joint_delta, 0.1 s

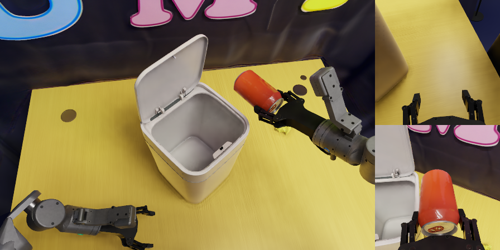R joints 0 32 9 -128 29 55 21, 478 -192 349, 81 47 -35, 51 -86 3, 64. L joints -20 70 49 -108 -29 1 -58, 270 131 130, -10 -78 -61, -99 13 0, 72. Camera 122 51 891, 51 -7 -86, -13 -99 0

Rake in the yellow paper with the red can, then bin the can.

R524543477488551509507493 L500500500500500500500501
